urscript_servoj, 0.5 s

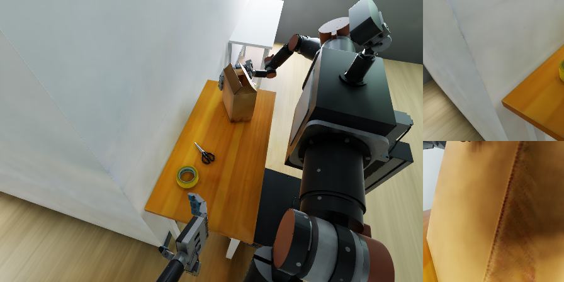R joints 150 -36 -47 50 -95 -83 99, 413 -444 156, -37 92 -15, -88 -29 39, 117, tips -99 -32 150, -150 -182 138, -117 -194 138, -85 -206 137. L joints -93 -52 -123 92 -102 -129 -26, 390 473 164, 94 -1 -34, -1 -100 2, 144, tips -104 36 147, -157 205 127, -127 221 126, -94 233 127. Camera 194 601 942, 22 -57 -79, -93 -36 0
servoj([2.6212, -0.6354, -0.8288, 0.8770, -1.6523, -1.4559, 1.7209]) # right
rq_move(44) # right
set_thumb([-0.099, -0.032, 0.150]) # right
set_index([-0.150, -0.182, 0.138]) # right
set_middle([-0.117, -0.194, 0.138]) # right
set_ring([-0.085, -0.206, 0.137]) # right
servoj([-1.6266, -0.9150, -2.1532, 1.6066, -1.7793, -2.2507, -0.4484]) # left
rq_move(2) # left
set_thumb([-0.104, 0.036, 0.147]) # left
set_index([-0.157, 0.205, 0.127]) # left
set_middle([-0.127, 0.221, 0.126]) # left
set_ring([-0.094, 0.233, 0.127]) # left

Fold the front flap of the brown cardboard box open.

servoj([2.4842, -0.5408, -0.6780, 1.1653, -1.5137, -1.4314, 1.3797]) # right
rq_move(54) # right
set_thumb([-0.100, -0.031, 0.150]) # right
set_index([-0.149, -0.181, 0.139]) # right
set_middle([-0.116, -0.193, 0.138]) # right
set_ring([-0.084, -0.205, 0.137]) # right
set_middle([-0.127, 0.222, 0.126]) # left
set_ring([-0.094, 0.234, 0.127]) # left
